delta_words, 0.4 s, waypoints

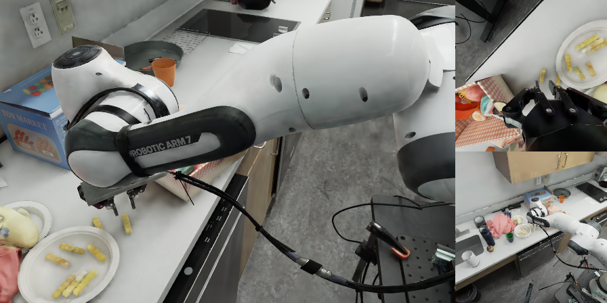R -215 562 488, -2 100 8, -87 2 -50, 31. Camera 819, 0 65 76, 100 0 0

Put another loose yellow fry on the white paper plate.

R left 2 down 50 near 2 tipnear 1 cw 1 open 1
